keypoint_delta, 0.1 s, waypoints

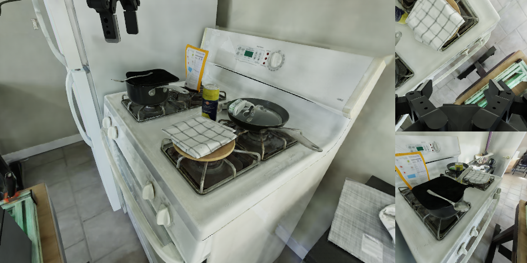R -126 47 373, 1 100 2, -6 2 -100, 85. Camera 373, 2 55 84, 100 -4 0

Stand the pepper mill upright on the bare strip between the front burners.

R533497584477501498519499500
